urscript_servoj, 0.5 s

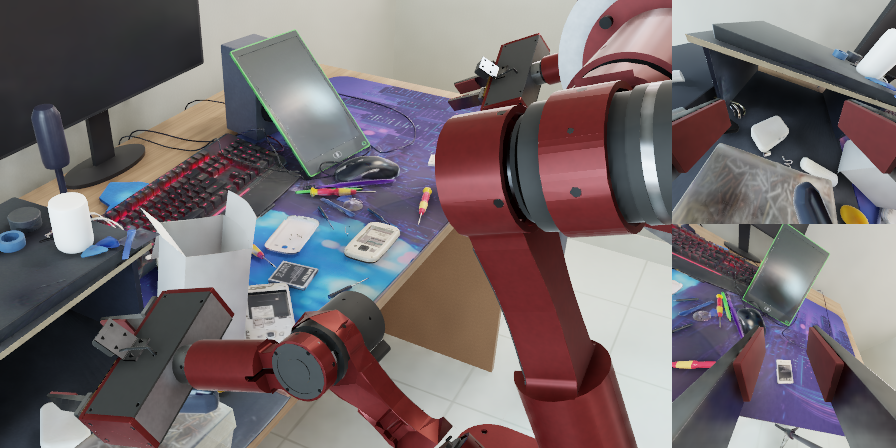R joints 87 -70 -84 -135 12 69 -14, 399 -389 174, 89 -4 -45, 16 -91 39, 35. L joints -68 -97 104 -140 20 53 -24, 467 432 146, 93 3 -38, 14 -95 28, 92. Camera -88 859 716, 44 -73 -52, -86 -51 0
servoj([1.5204, -1.2269, -1.4667, -2.3546, 0.2134, 1.2073, -0.2427]) # right
rq_move(159) # right
servoj([-1.1920, -1.6864, 1.8164, -2.4499, 0.3479, 0.9166, -0.4209]) # left
rq_move(1) # left

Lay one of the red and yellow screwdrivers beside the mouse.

servoj([1.7632, -1.2257, -1.6399, -2.1590, 0.3755, 1.4449, -0.4960]) # right
rq_move(160) # right
servoj([-1.1957, -1.6826, 1.8159, -2.4560, 0.3453, 0.9250, -0.4213]) # left
